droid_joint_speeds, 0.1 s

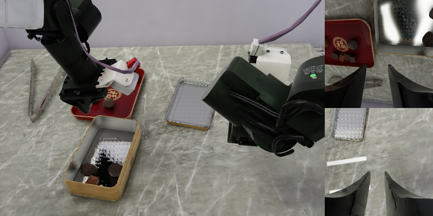R joints 60 70 43 -37 50 56, 214 -139 138, 81 -12 -58, -15 -99 1, 27. L joints -21 96 71 -51 12 80, 326 182 112, 13 -28 -95, -96 20 -19, 46. Camera -138 12 516, 73 2 -68, 0 -100 -2

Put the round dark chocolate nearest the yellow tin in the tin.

[0.00, 0.00, 0.00, 0.00, 0.00, 0.00, 0.71, 0.15, 1.09, 1.15, -0.37, 0.10, 0.32, 0.49]
